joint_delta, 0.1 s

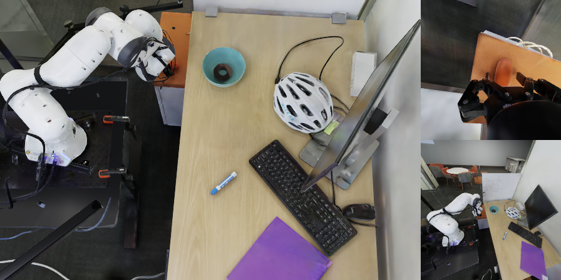R joints 43 76 6 -90 -92 168 120, 346 470 -211, 25 10 -96, -24 97 4, 79. Camera 518 -564 1619, 0 34 -94, 100 -1 0

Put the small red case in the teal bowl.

R502500498501495501506496
